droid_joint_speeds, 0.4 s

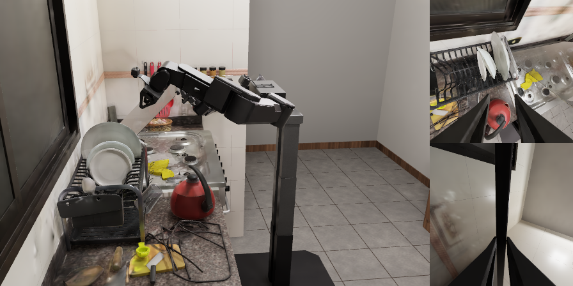R joints -51 54 65 -129 68 -11 70, 497 -202 420, 65 -1 76, -76 0 65, 16. L joints 117 -55 -93 90 112 21 -68, 635 273 445, 53 -36 -77, -32 -92 22, 40. Torso joints 34. Base. Camera 522 1862 858, -9 -94 -34, -100 10 0

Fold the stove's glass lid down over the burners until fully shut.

[0.20, 0.00, -0.07, -0.03, 0.18, -0.04, -0.01, 1.00, 0.00, 0.00, 0.00, 0.00, 0.00, 0.00, 0.00, 0.60, 0.000, 0.000, 0.000, 0.000]
